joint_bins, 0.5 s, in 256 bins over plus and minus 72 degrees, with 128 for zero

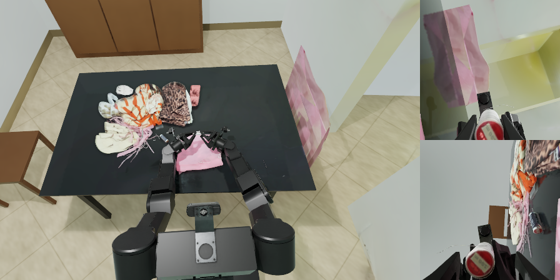R joints -40 5 28 -43 -111 15 40, 631 -14 118, 57 82 4, 7 0 -100, 45. L joints 42 4 5 30 84 -34 -54, 637 29 122, 55 -82 15, -26 0 97, 19. Camera -121 -8 1211, 55 -3 -84, -7 -100 0

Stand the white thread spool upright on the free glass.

128 128 128 128 128 128 128 117 128 128 128 128 128 128 128 30
